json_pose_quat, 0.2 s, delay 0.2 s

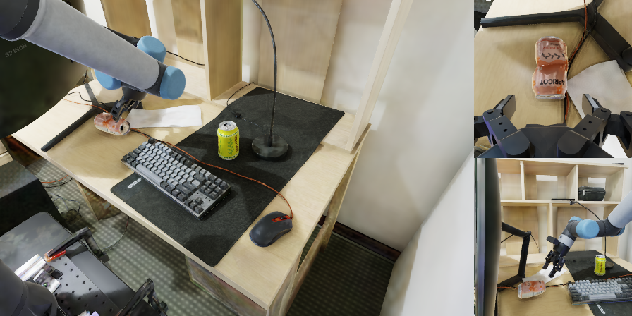R 539 345 104, -14 56 -82, 97 24 -1, 85. Camera 84 -448 615, 62 44 -65, 58 -81 0
{"arm": {"position": [0.539, 0.345, 0.104], "rotation": [0.238, -0.589, -0.750, -0.183], "gripper": 0.085}}

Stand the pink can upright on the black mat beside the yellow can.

{"arm": {"position": [0.530, 0.373, 0.061], "rotation": [0.233, -0.595, -0.746, -0.187]}}
